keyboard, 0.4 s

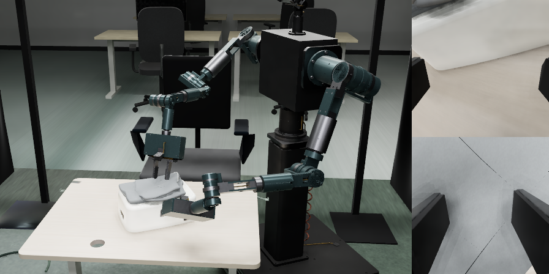R -169 764 1668, -11 92 -37, -91 5 41, 44. L -106 815 1457, -45 54 71, 89 34 31, 80. Camera 909, 0 34 94, 100 0 0

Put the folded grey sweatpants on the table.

R> a1 f7 s1 j1 x44
